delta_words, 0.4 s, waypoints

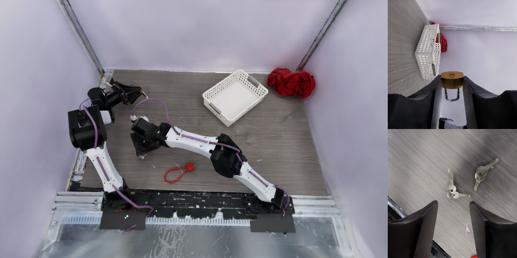R -228 880 361, -55 81 20, 75 38 54, 48. L -257 776 627, 73 1 68, -1 -100 2, 30. Camera 933, 1 88 48, 100 -1 0

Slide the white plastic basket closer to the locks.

R right 54 up 62 away 39 tipaway 2 ccw 1 tipright 3 open 1 L right 0 tipaway 0 close 30
